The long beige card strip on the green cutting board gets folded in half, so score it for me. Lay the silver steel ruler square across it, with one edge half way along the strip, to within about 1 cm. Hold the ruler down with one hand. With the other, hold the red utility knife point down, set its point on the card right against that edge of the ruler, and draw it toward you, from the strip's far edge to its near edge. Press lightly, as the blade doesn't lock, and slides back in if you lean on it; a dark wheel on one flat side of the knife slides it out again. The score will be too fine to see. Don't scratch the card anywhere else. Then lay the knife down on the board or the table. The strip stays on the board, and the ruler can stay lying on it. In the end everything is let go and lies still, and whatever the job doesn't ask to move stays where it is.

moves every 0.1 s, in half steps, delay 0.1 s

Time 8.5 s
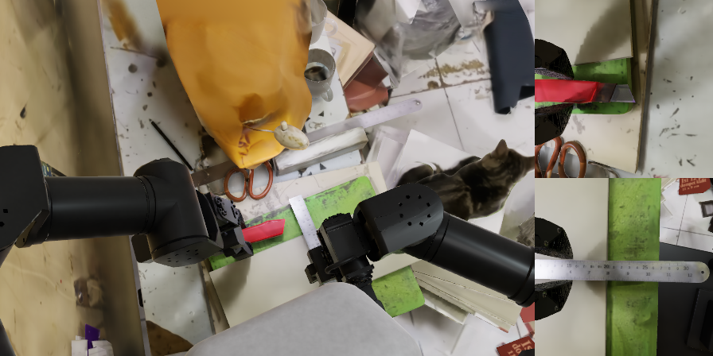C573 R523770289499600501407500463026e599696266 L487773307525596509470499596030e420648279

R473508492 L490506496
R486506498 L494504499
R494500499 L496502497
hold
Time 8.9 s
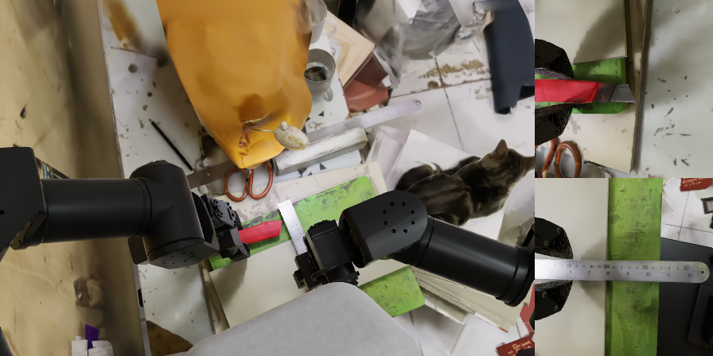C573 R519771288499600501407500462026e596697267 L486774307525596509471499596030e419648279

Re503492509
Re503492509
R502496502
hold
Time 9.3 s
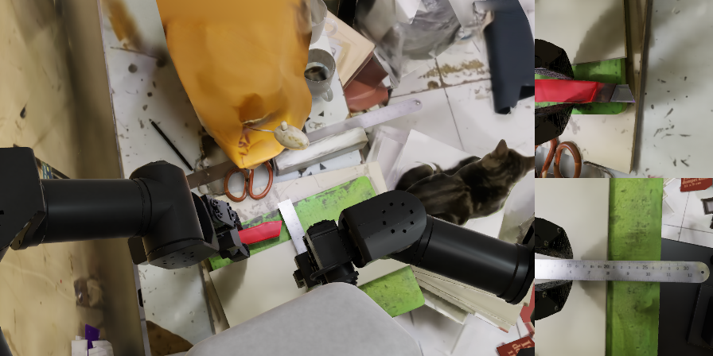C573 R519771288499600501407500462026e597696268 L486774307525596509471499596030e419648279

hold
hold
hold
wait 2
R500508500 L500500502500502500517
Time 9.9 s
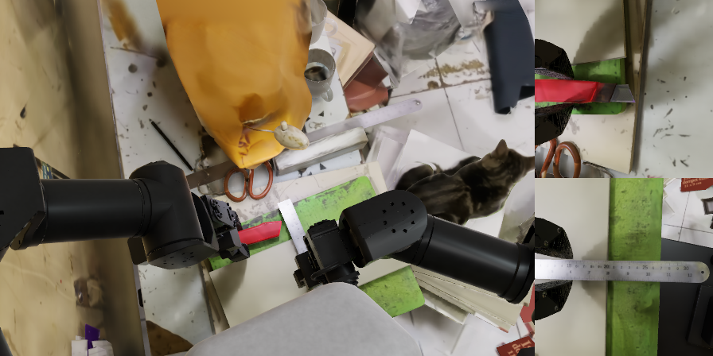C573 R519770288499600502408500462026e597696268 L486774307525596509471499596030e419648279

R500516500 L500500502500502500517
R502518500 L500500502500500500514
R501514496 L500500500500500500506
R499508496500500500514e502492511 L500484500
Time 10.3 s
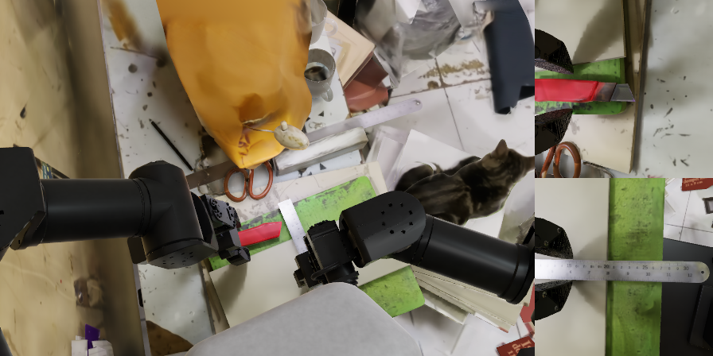C573 R519773289499600502407500462026e597696268 L486774307525596508471499596044e419647279

R498504498500500500511e502490512 L500468500
R502500502500500498508 L503454496500500500491
R500498500 L505450493500500500491
R500484500 L513464470500498502493
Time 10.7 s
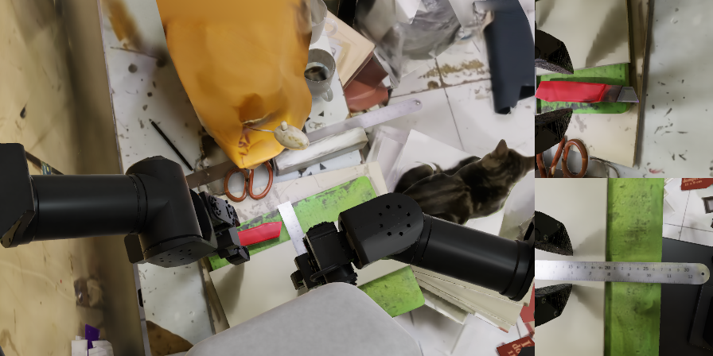C573 R519773288499600502407500462036e597695269 L486767306525597508471500596041e418644279

R500470500 L520478449499496504500
R490464511491516505522e509482518 L525490429497496506500
R483468518482530509522e507480519 L527494429497496506500
R477478529473544514517 L528498425497498504500
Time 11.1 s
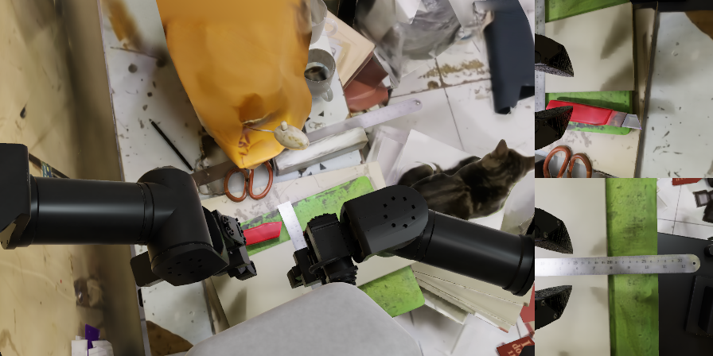C573 R517768288497600496405495470046e598693271 L489763296520597509467498594037e418642279

R471486532465556517506 L528500425497498504500
R468490537461564516500 L526500427497498504500
R462490533459564518500 L527498431497498504500
R463490531458564520500 L521498443497498504500e521510507
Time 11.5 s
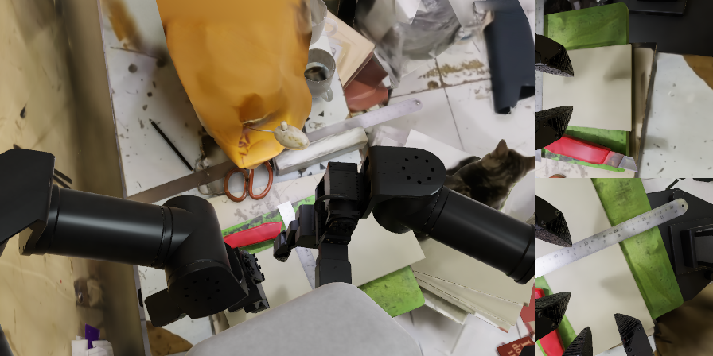C573 R510764294478594475403481513057e598693271 L493763282516598509464498593037e421645280

R462490533458566520500 L519500454498498502500
R463492531456566519500 L508502475
R463492531456564519500 L502502488
R465492531458562520500
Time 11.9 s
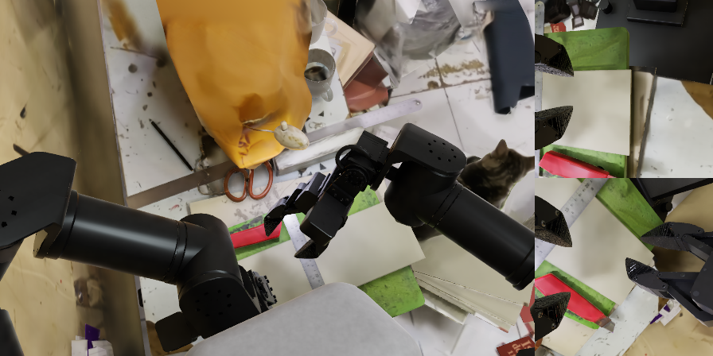C573 R502761301450579465424480562057e597696267 L496763276515599508462498593037e424646281

R465490529460560520500
R472494522465550515500 Le491518494
R477496517472540512500 Le489522494
R480494513480532511500 L504500499
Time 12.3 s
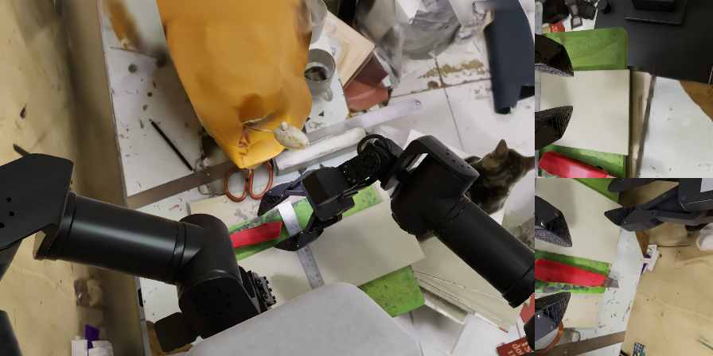C573 R495760307428563471457493590057e596700261 L496763275515599508463498593037e423647281

R484494510484524510500
R491496503489512504500
hold
hold
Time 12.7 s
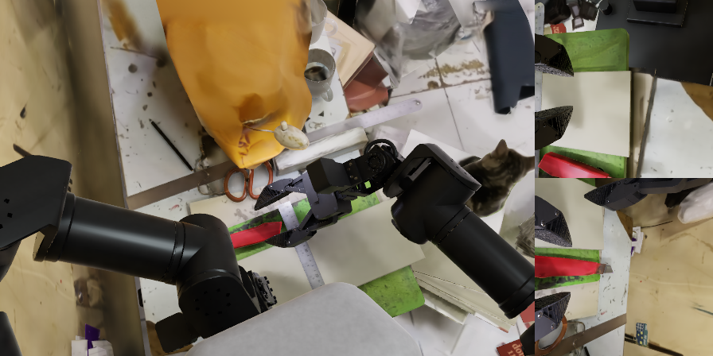C573 R493759309422557476471500596057e595702258 L496763275515599508462498593037e423648280

hold
hold
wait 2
R492510497
R485518494
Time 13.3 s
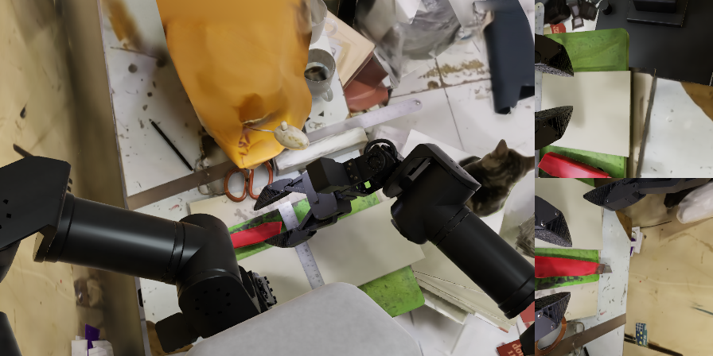C573 R492759308422557476471500596057e595703258 L496763275515599508462498593037e422649280

R475534490
R469544489
R471544489
R477536492
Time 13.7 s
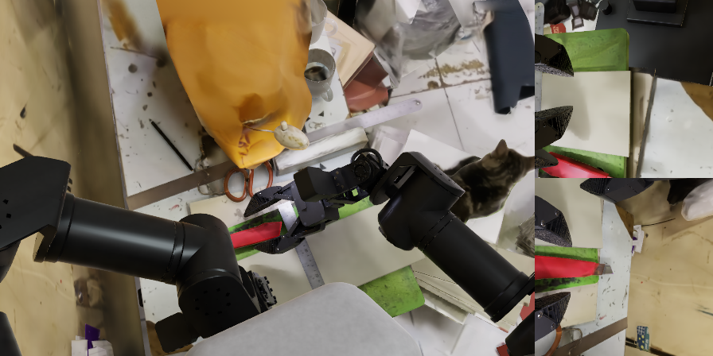C573 R487765306421557476471501596057e591705257 L496763275515599508462498593037e422649280

R486528496
R490524498
R494524501
R494522499
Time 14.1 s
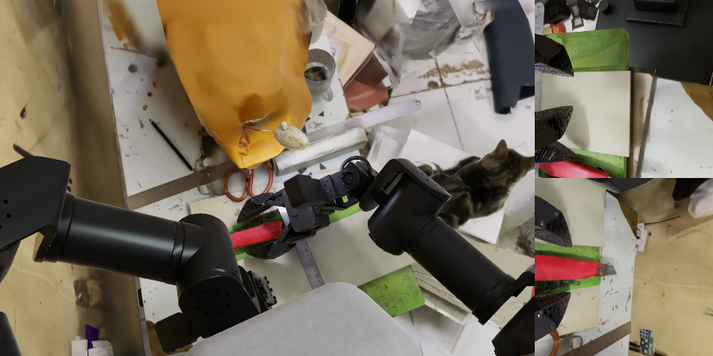C573 R484771305421557475471501596057e587706258 L496763275515599508462498593037e422649280

R496514499500500500482
R498506502500500500482
R500502502500500500473
R502502502500500498481
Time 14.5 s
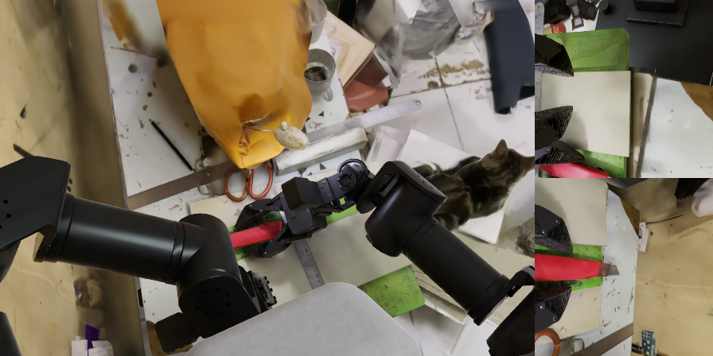C573 R483773305421557475471501596041e585707258 L496763275515599508462498593037e422649280

R500502502500500498474
R500502500502500500480
R500502500502500500481
R502502500500500500481
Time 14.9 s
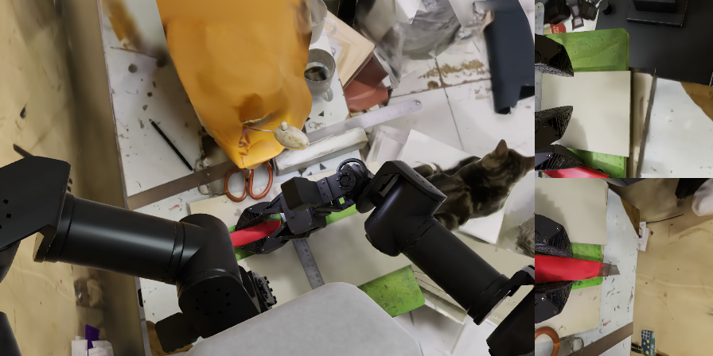C573 R483773305421557476471500596031e586707257 L496763275515599508462498593037e422649280

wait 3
R513490496493514505490
R525478494488526512490
R539468486481534517490
R543464485475538520490
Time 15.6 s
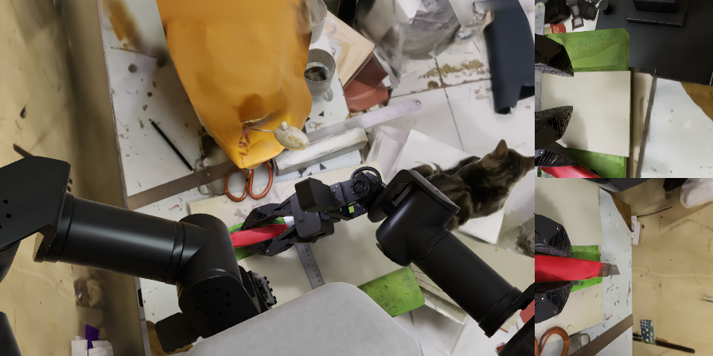C573 R486770305416551483483505598031e590707251 L496763275515599508462498593037e422649280

R549462483468542521490
R553460484464544521490 Le495514495
R557460483456544519490 Le493516495
R559460483450544518490
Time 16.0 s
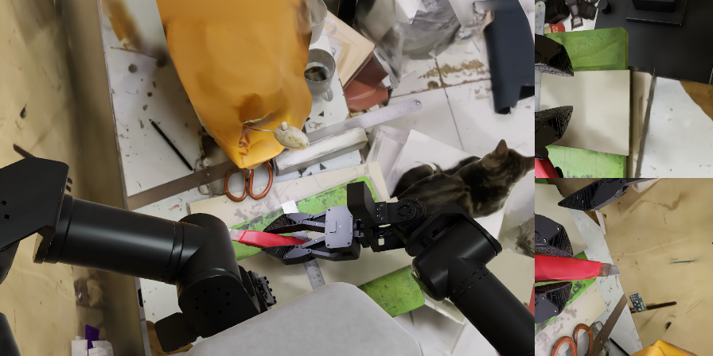C573 R496762302406535500511529595031e599706235 L496763275515599508463498593037e422650280

R561462483447544518490
R563464484443542517490e510484410
R563468484439542515490e501486419
R562466490435542514490
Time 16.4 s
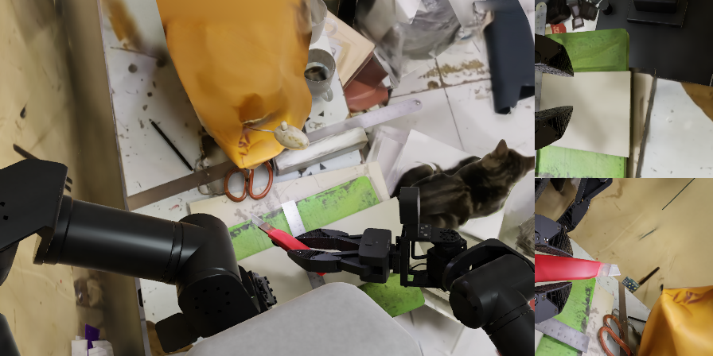C573 R508755298405527517531567567031e604702219 L496763275515599508462498593037e421651280

R564472490433538512490 L511502506503500496500
R566476494434536510490 L522506514503500492500e493522493
R563480496432534507490 L537510520504500485500e491528491
R563484500432534507490e466514483 L549512524507500481500
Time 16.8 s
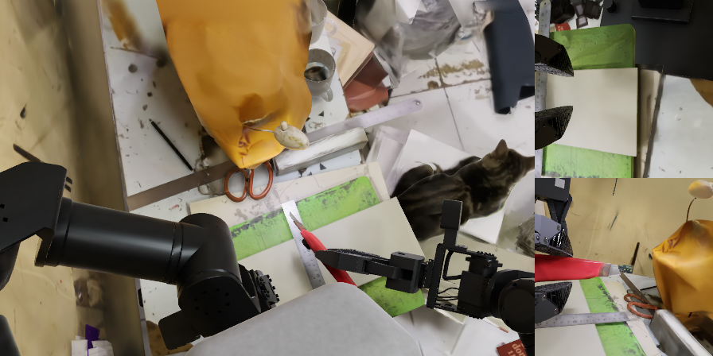C573 R518751295408530526536591522031e602700209 L498763277518598510463497593037e421652279

R562488502434532506490e495500491 L551512524507498481500
R561492501433530503490 L553514525505500479500
R558500493431526501490 L551514526507500479500
R551504482429522501490 L545514525507498483500
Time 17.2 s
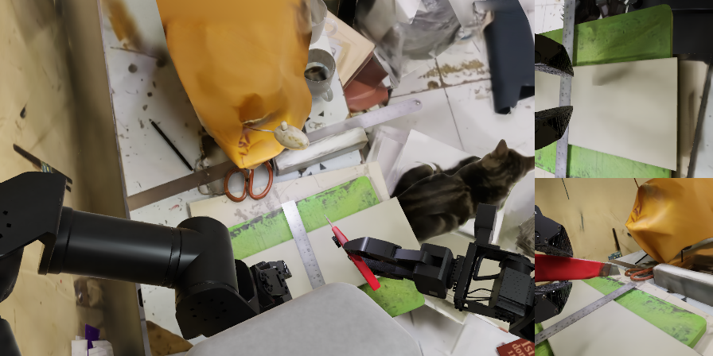C573 R532747296414542529530588464031e603699206 L510766284534593516463497593037e420658278

R542506478437516500490 L536516514502498488500
R533502483445514499490 L529518511501500492500
R526502488456510499490 L525518508
R522500489464508498490 L519518505
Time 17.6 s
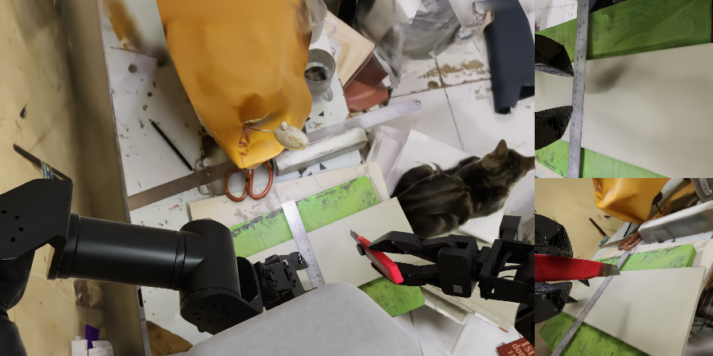C573 R541748294418553520523563426031e613690206 L517769288541589519462498592037e421663277

R511500494480504499490 L512510500
R503498496 L504504499
hold
hold
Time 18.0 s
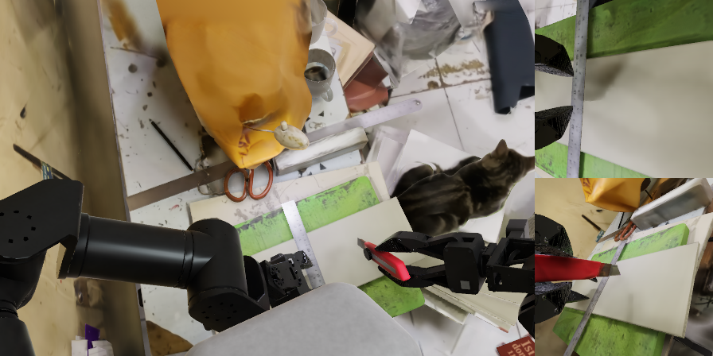C573 R543748293418556515521553418031e616688207 L519770288541589519462498593037e424664277

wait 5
R486502502500500500506 L502506500
R475504506 L504514501
R451504515 L502514500
R436504520 L500510498
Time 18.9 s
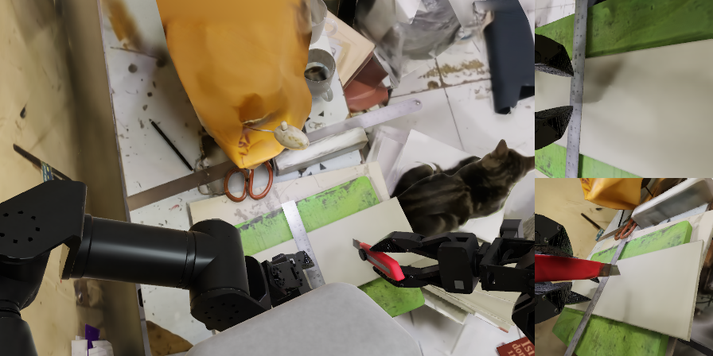C573 R540750293419556515521552417031e615689208 L520772288542589519462498593037e424665277

R428502519 L500508500
R430504519 L500508498
R445502516e466534511 L498504500
R456500511e468528507 L496502497e495514493
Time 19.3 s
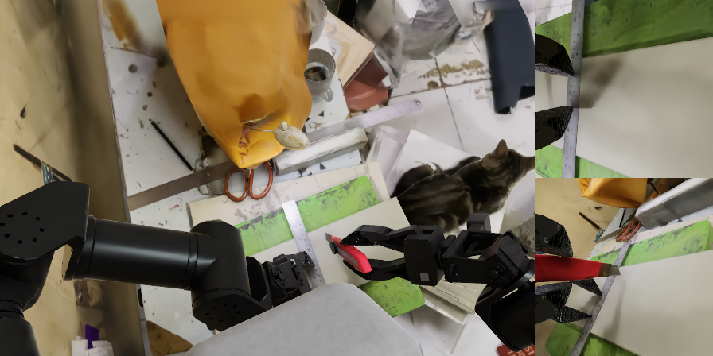C573 R527752296419556515521552417031e610695211 L520773289542589519462498593037e425666277

R466502509 L496502497e493516491
R471504505 L496502497
R483500503 L496502497
R493498503 L496502499
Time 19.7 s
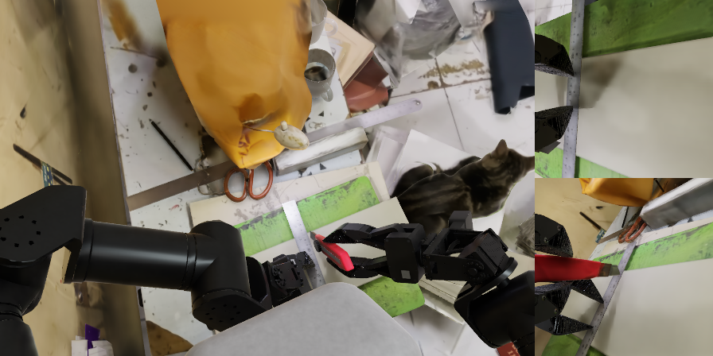C573 R521753297418556515521553418031e606699211 L520773289542589519462498593037e424667276

R497498504 L496502499
R497498504 L496502499
R497496504
R497496504
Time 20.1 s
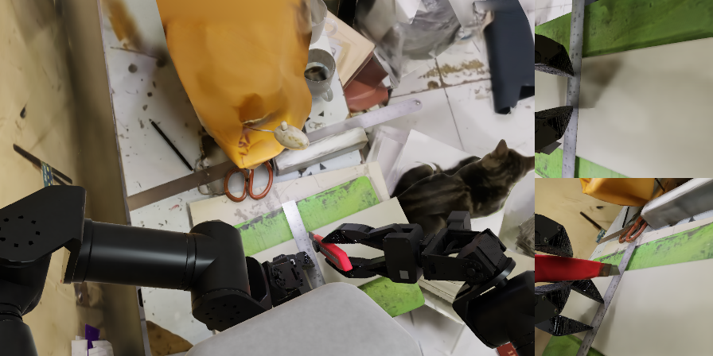C573 R521753297418556515521553418031e606699212 L520773289542589519462498593037e424668276

hold
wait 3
R503502507
R506502513
R503506509
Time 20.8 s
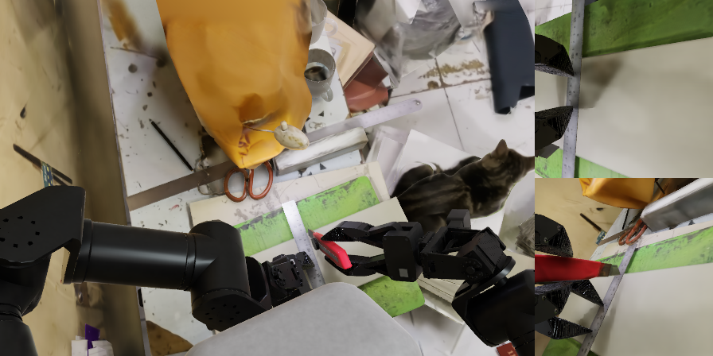C573 R521752298418555515521553418031e605699212 L520773289542589519462498593037e424668276

R500508502
R498510498
R498508498
R499506496
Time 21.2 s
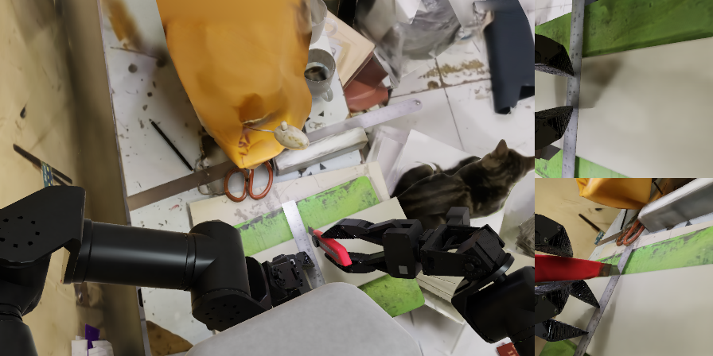C573 R521753299418556515521553418031e605700213 L520773289542589519462498593037e424668276

R499504492
R505504483
R508504475
R511504469
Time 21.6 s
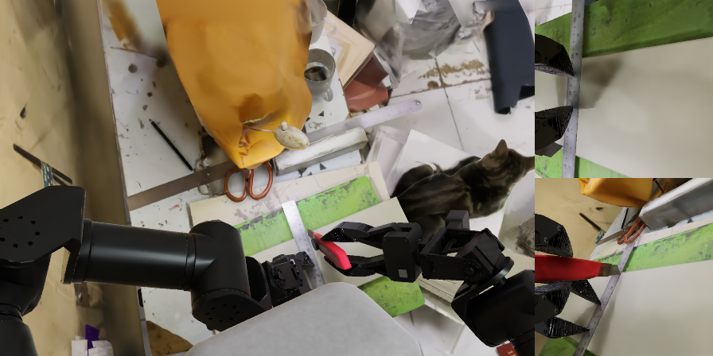C573 R521754297418555515521553418031e605699212 L520773289542589519462498593037e424668276

R514506466
R514506464
R514506464
R514506462
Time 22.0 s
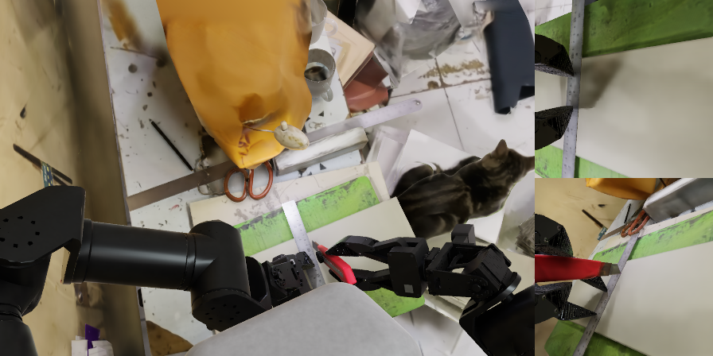C573 R523754291418555515521554418031e607696206 L520773289542589519462498593037e424668276

R514506462
R514506462
R514506464
R514506464
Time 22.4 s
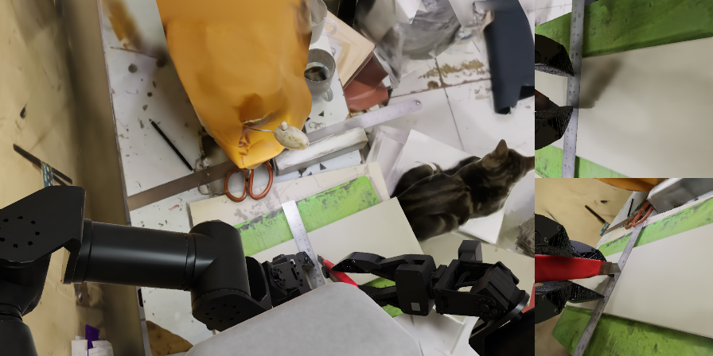C573 R525755284418555515521554418031e608693201 L520773289542589519462498593037e424668276

R514506462
R516506462
R516506462
R514506464
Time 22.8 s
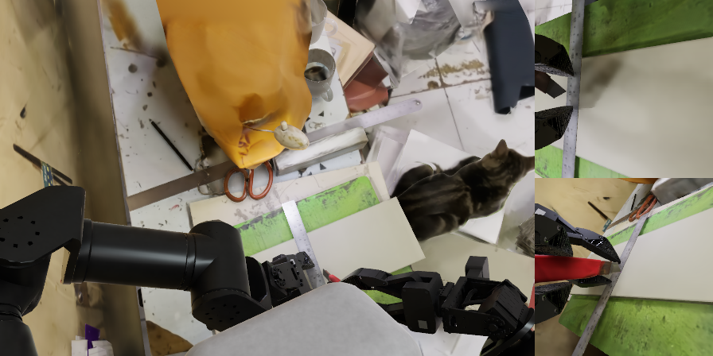C573 R528755278418555515521554418031e608689196 L520773289542589519462498593037e424668276

R514506462
R514508462
R516508462
R516508462
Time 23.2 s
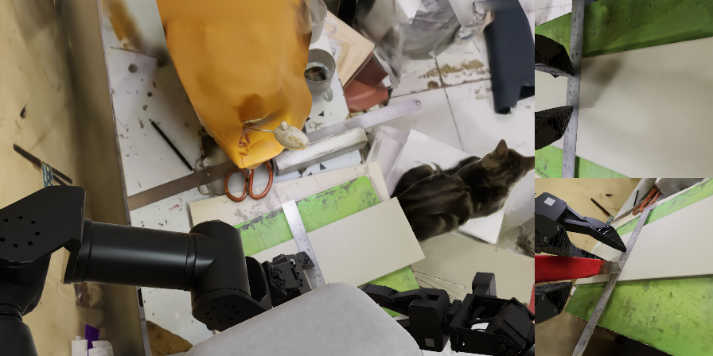C573 R529755272418555516520554418032e609686192 L520773289542589519462498593037e424668276

R516508462
R520504465
R523500467
R526494474
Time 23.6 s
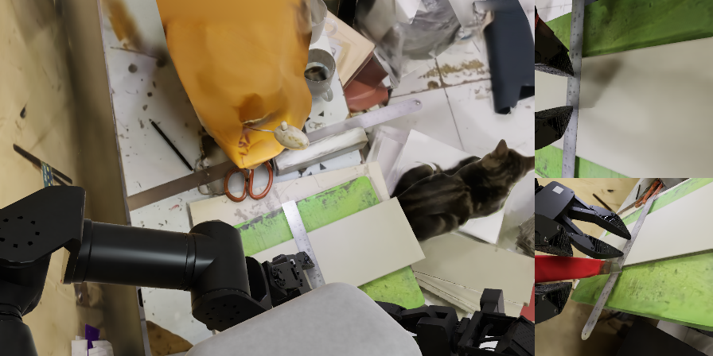C573 R533755264418555515521553418032e609681187 L520773289542589519462498593037e424668276

R528490476
R521490483
R514492488
R507496493
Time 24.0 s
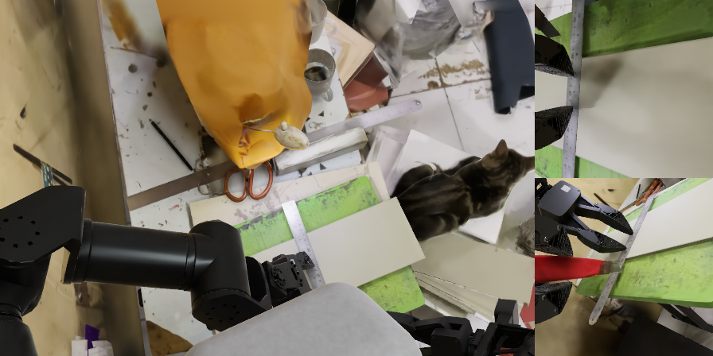C573 R537754261418556515521553418032e610677185 L520773289542589519462498593037e424668276

R503498496
hold
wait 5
R502502502515496494490 L500488500
R501502508530492491490 L500472500
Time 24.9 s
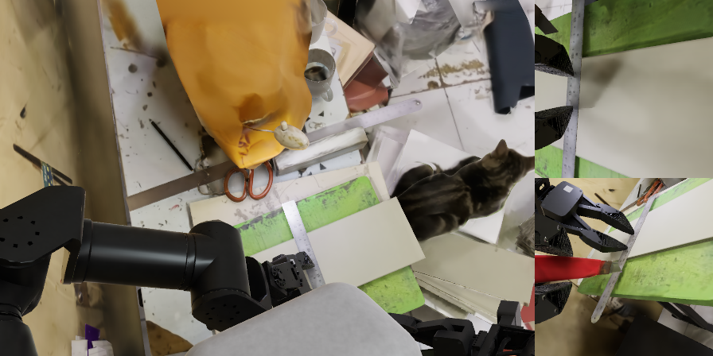C573 R537753260418556515521553418032e610676184 L520773289542589519462498593037e424668276

R502498512539490486490 L498450500499500508500
R503498517543486483490 L499432504498500512500
R505498521548480481490 L505420507498502514500
R506498523550476480490 L499420506496500515500
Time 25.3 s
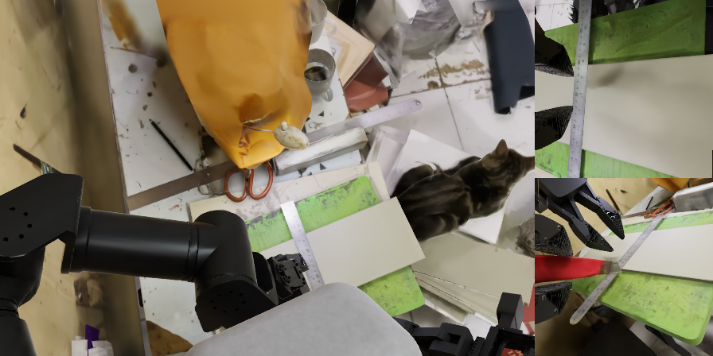C573 R538754262423559524537571440031e604678180 L516765286533593515462499592037e425661279

R506498527550470478490 L505434509498500512500
R506500527550464478490e508510513 L506452511501502508500
R509502530552454480490e530506529 L507474509
R511504522550448480490 L508486511
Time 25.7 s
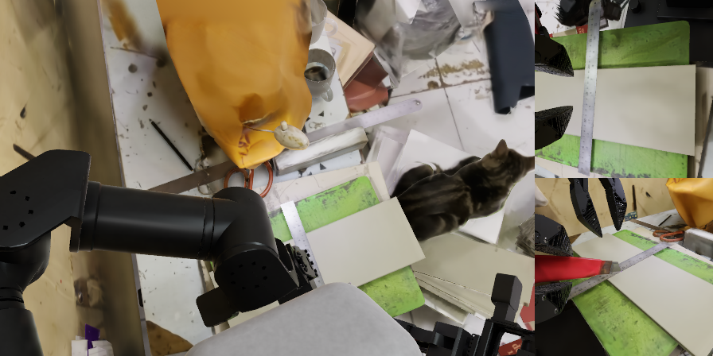C573 R540755266426562527559579481031e603681181 L515755286524596511462498593037e429653282

R510506526549444483490 L507492507
R507508521549438485490 L509492506
R510514516548432489490 L509494506e500512498
R509518509544430493490 L509494506e498516498
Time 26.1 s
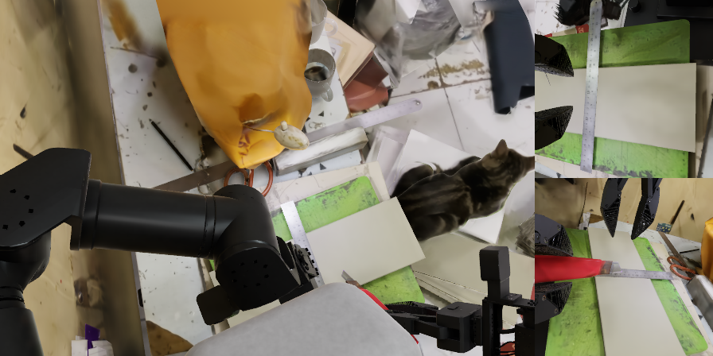C573 R543756272424562519564568537031e614678192 L515754286524596512463498593037e430653282

R515530506541430496490 L508496503
R515530510542430501490 L504498503
R519536509542432503490e519514574
R519536511542434505490e503530567
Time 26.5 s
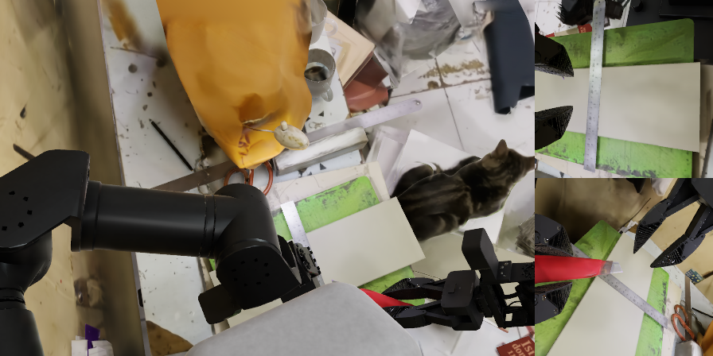C573 R545760274420560501538549578031e626674208 L516754287525596512462498593037e429654282

R518538513537440508490
R518536515537442510490 Le497520495
R518536515533448509490 Le497520495
R516534517531456509490
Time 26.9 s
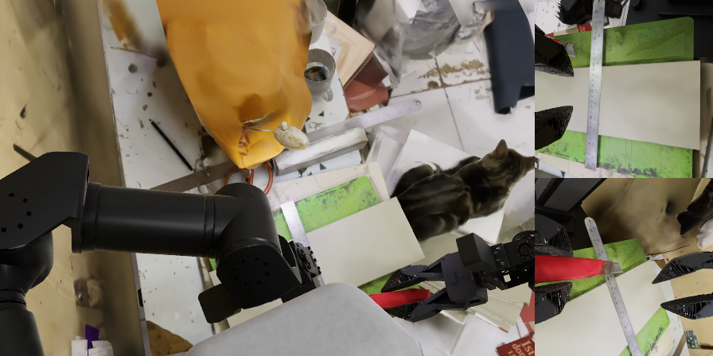C573 R548766276420557481493522597031e625681221 L516754287524596513463497593037e429656282

R510530516527464510490
R508528513521468509490
R504522511512484504490
R500518510
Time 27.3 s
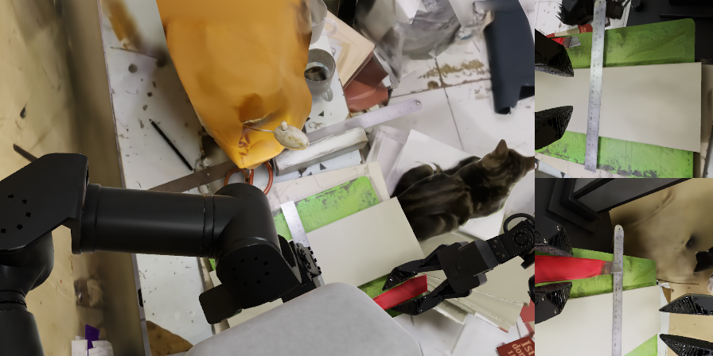C573 R551772278424557469462501593031e618691231 L516754287525596512463498593037e429657281

R498512502 Le497518495
R496510499 Le497518495
R498506500
hold
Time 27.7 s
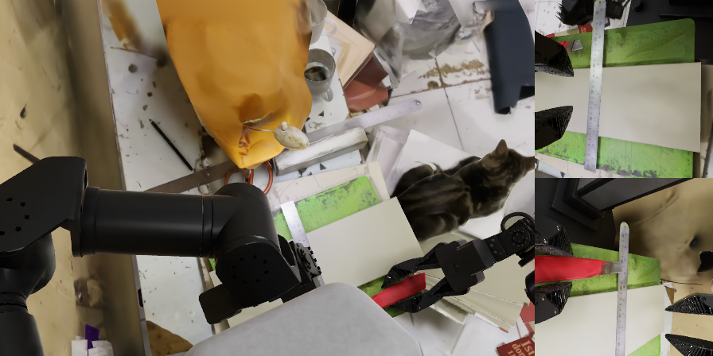C573 R551774279424557469462500593031e617692232 L516754287525596512462498593037e429658281

hold
hold
R498500500500500500516
R500500500500500500516
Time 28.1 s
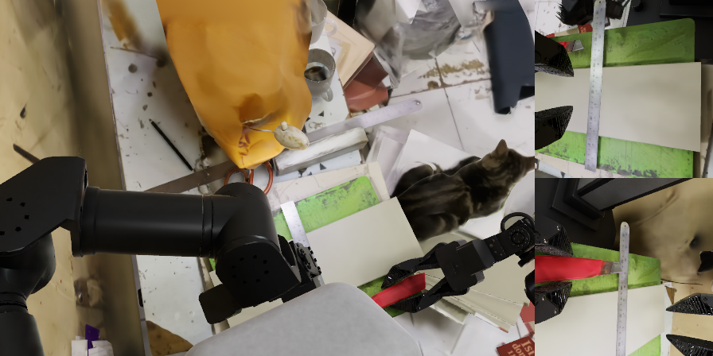C573 R551774279424557469462500593031e616693232 L516754287525596512463498593037e429658281

R500500500500500500524
R500500500500500500516
R506482501500500500510
R512466504
